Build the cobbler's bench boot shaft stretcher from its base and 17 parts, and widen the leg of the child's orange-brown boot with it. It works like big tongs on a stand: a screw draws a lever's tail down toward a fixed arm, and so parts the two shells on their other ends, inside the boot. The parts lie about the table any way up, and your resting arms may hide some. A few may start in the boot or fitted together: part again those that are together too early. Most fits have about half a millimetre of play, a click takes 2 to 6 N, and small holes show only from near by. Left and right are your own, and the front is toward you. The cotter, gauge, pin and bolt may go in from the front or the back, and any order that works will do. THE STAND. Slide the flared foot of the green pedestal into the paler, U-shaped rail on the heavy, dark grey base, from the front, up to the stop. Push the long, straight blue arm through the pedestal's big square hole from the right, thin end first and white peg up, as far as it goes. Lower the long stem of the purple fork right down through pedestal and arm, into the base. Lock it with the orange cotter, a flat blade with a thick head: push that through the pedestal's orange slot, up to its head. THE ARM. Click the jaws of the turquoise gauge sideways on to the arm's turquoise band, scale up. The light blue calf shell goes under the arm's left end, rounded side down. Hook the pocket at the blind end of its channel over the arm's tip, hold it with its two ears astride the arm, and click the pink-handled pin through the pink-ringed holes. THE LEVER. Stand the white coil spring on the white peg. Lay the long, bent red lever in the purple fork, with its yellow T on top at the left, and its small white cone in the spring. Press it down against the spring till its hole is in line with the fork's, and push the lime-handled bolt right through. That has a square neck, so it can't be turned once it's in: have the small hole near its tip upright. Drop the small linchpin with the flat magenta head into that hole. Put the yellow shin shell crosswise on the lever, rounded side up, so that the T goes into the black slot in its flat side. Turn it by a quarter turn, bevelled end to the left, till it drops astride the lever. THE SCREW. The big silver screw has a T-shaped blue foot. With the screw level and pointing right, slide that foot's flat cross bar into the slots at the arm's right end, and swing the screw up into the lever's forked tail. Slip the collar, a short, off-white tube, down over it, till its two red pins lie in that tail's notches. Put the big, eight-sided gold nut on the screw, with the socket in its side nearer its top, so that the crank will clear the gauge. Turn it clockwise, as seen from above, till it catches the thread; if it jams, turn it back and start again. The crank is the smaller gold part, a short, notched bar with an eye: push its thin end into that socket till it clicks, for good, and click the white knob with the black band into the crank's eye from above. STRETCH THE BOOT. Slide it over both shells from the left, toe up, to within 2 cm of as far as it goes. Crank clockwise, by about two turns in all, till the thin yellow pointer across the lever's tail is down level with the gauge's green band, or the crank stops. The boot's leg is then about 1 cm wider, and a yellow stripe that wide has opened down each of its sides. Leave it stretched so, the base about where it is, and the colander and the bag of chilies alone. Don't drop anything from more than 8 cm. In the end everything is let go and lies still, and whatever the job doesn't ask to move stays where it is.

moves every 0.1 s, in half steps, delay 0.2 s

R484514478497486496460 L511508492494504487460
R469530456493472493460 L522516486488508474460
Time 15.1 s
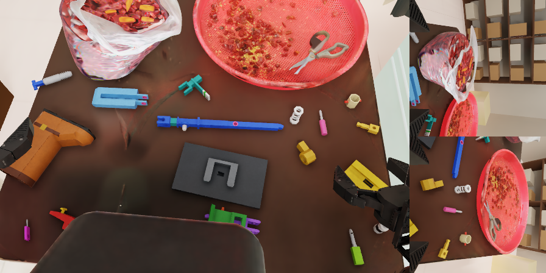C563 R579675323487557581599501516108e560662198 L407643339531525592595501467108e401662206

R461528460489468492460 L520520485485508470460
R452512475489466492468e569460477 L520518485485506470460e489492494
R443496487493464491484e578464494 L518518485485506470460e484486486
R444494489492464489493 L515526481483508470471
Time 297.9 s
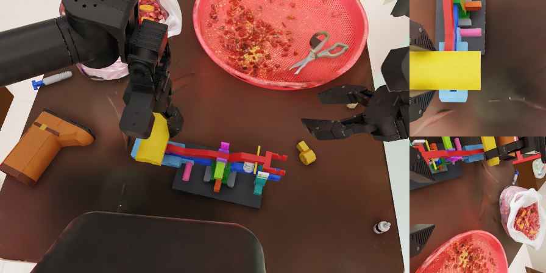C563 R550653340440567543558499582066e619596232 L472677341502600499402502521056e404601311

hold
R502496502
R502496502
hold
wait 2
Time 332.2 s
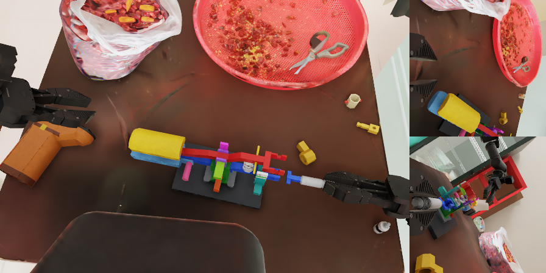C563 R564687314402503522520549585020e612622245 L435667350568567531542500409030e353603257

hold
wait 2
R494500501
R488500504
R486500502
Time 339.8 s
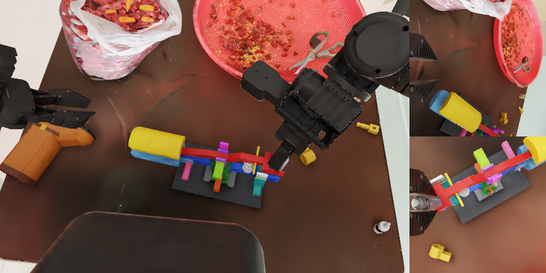C563 R536670320495600502568501574020e597589281 L434667349568567531542500409030e353603256

R491500506496500485490
R488500504498500484490e452458528
R490502504498500484490e453458524
R494498503499502492490
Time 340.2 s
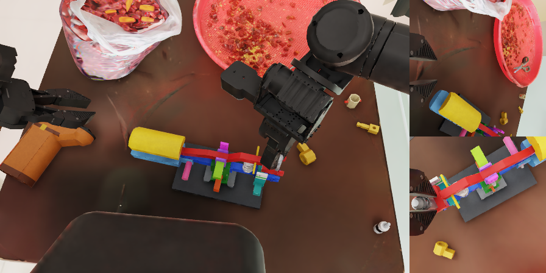C563 R534670321507600499567496574020e589583288 L434667349568567531542500409030e353603256

R499500504
hold
hold
hold
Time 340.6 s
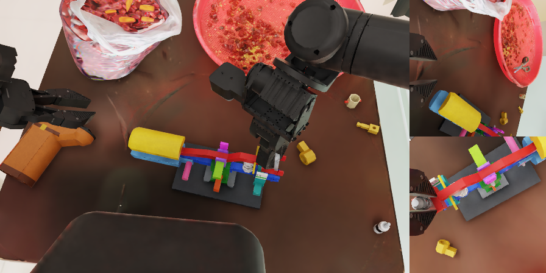C563 R533670321512599499567493574020e584578290 L434667349568567531542500409030e353603256

hold
R500500500500500500538
R500500500500500500538
R501456504502500502531
R504412510504502501514
R529434532513506504500
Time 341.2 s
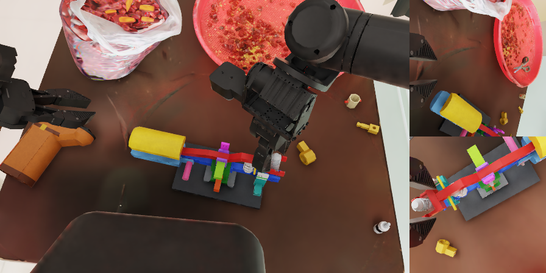C563 R533669321511599498568494573049e584578290 L434667349568567531542500409030e353603256

R554480544520510509500
R560502537518512511500e567520451
R556510532518512513500e565524447
R556514536522514513500
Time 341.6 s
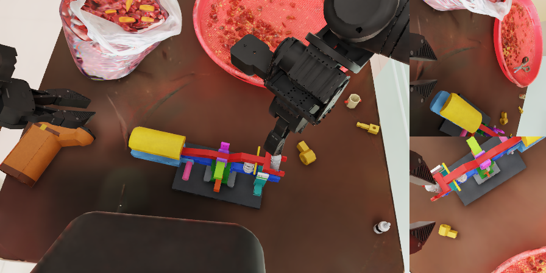C563 R538659327508599507571490570058e589574285 L434667349568567531542500409030e353603256

R546516523518512511500
R544520521516510512500
R549522531521512515500
R540518520516512512500
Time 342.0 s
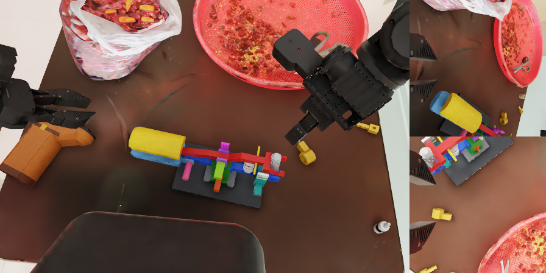C563 R550662335500597522578486560058e603581272 L434667349568567531542500409030e353603256

R539520518518512509500
R545524529522512513500
R539522516514510510500
R539522516516510512500
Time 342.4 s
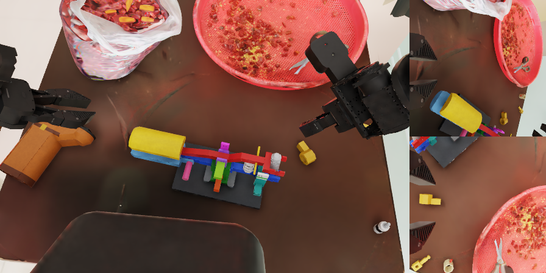C563 R558665342495593536584485552058e610588263 L434667349568567531542500409030e353603256

R545524529523514515500
R541524514514512510500
R538528512514510510500
R547528527522512513500
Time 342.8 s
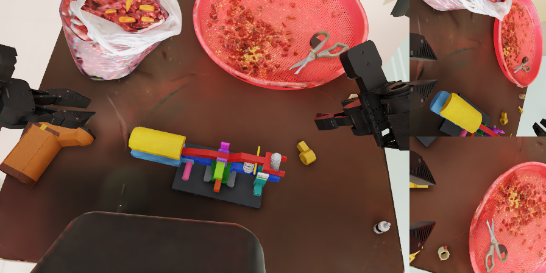C563 R569669349490585551590486541058e616594249 L434667349568567531542500409030e353603256

R542530512514512510500
R538532512512512510500
R547530529520514513500
R547534515514512510500
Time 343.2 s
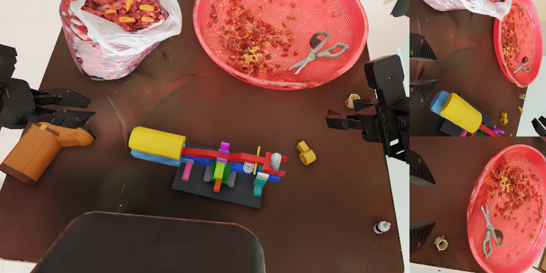C563 R576673353488578562594488533058e618597241 L434667349568567531542500409030e353603256

R545538513511510508500
R549534527518512511500
R549542519514512510500
R546546519511510508500
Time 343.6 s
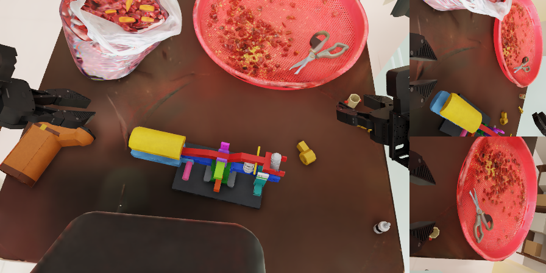C563 R586677361487565575597493523058e618600237 L434667349568567531542500409030e353603256

R546546525513510508500
R548548523511510508500
R532538511507506505500
R516534514
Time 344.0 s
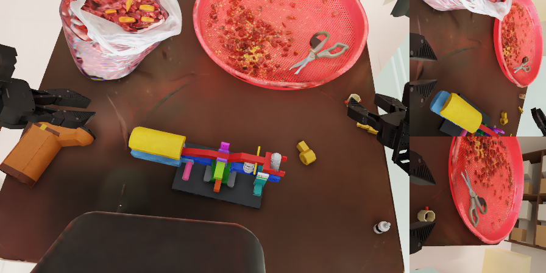C563 R596683367489555583599497514058e617603240 L434667349568567531542500409030e353603256

R507532519502502502500
R505528521
R506528513
R504520512500500502500e494518511
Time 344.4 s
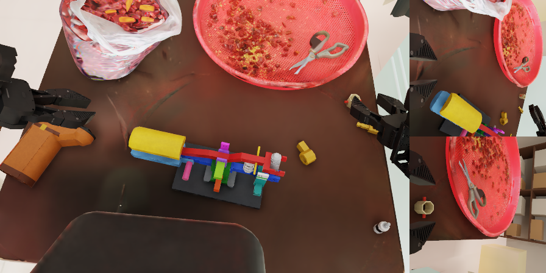C563 R600689371490551585599499512058e616606246 L434667349568567531542500409030e353603256

R504516510e495518507
R503516506
R501514508500502502500
R499512508
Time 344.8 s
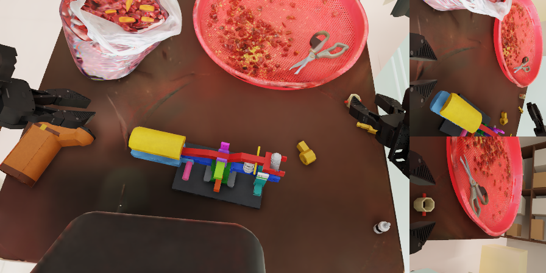C563 R601692373490551586599500512058e615608249 L434667349568567531542500409030e353603256

R501512508
R501508506
R498506502
R498504500
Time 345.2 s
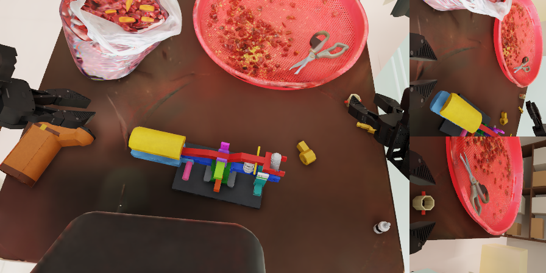C563 R602694375490550586599500511058e614610251 L434667349568567531542500409030e353603256

hold
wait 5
R498512511
R495520519
R493522519
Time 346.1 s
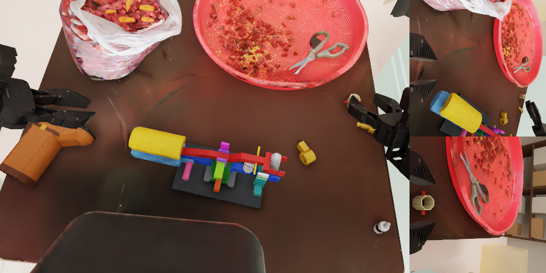C563 R602695376490550586599500511058e613610252 L434667349568567531542500409030e353603256

R498512511
R499510508
R500510512
R498510512
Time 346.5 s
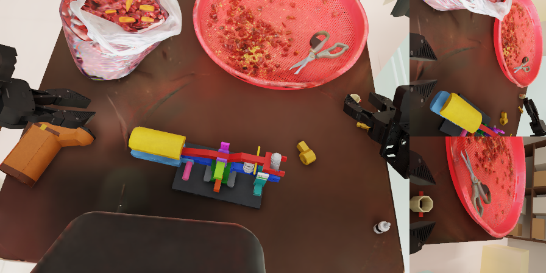C563 R601698379490551586599501511058e612613255 L434667349568567531542500409030e353603256

R500508510
R500508510
R500508510
R500506510
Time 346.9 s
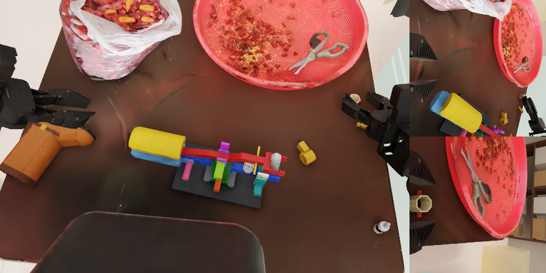C563 R600700381490551586599500511058e610614258 L434667349568567531542500409030e353603256

R501502506
hold
hold
hold
